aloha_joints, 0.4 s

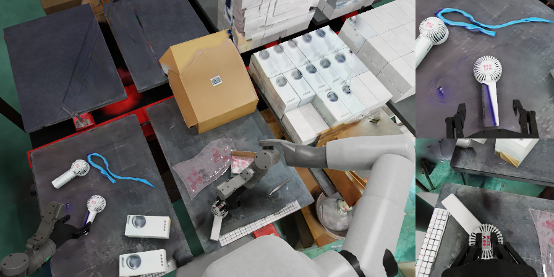R joints 83 57 -115 -107 43 5 40, 293 -62 60, -15 69 -71, 98 22 0, 13. L joints 0 63 -3 -91 -24 37 -57, 448 395 79, 48 -43 -76, -66 -75 0, 72. Camera 121 66 1043, 39 -18 -90, -42 -91 0
[0.005, 1.103, -0.046, -1.584, -0.412, 0.640, -0.993, 1.00, 1.445, 0.998, -2.003, -1.873, 0.756, 0.094, 0.700, 0.18]

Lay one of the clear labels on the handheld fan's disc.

[0.005, 1.103, -0.046, -1.584, -0.412, 0.640, -0.993, 1.00, 1.432, 0.985, -2.007, -1.860, 0.752, 0.087, 0.691, 0.19]
